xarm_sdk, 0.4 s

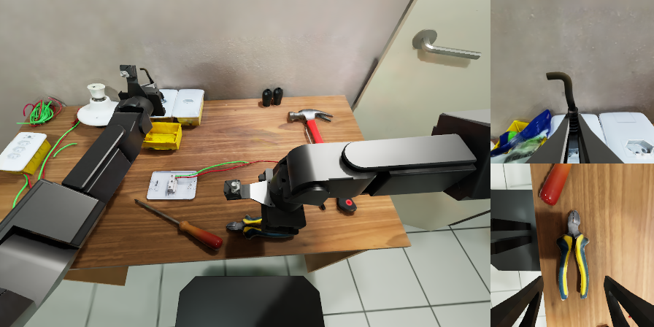R 362 -22 95, -2 28 -96, 100 1 -2, 63. L 728 281 112, 99 -4 -16, -4 -100 0, 8. Base. Camera 215 22 525, 53 0 -85, 0 -100 0
right.set_servo_cartesian([361.6, -21.8, 95.2, -178.8, -16.4, 90.2])
right.set_gripper_position(539)
left.set_servo_cartesian([728.4, 281.3, 111.7, -179.1, -80.8, -3.3])
left.set_gripper_position(67)
base.move(0.0, 0.0, 0.0)

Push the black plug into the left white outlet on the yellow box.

right.set_servo_cartesian([361.4, -21.8, 95.1, -178.8, -16.4, 90.2])
right.set_gripper_position(543)
left.set_servo_cartesian([723.3, 277.8, 110.5, -179.6, -80.5, -3.1])
left.set_gripper_position(0)
